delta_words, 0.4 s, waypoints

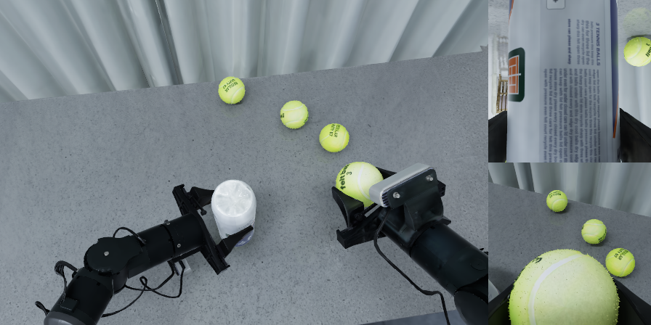R 170 479 188, -38 52 77, 89 -1 45, 63. L -19 592 177, 78 41 47, -51 -2 86, 73. Camera 737, 0 91 42, 100 0 0

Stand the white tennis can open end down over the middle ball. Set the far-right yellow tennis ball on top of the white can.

R right 0 close 5 L right 1 down 16 near 5 tipnear 1 cw 1 close 5
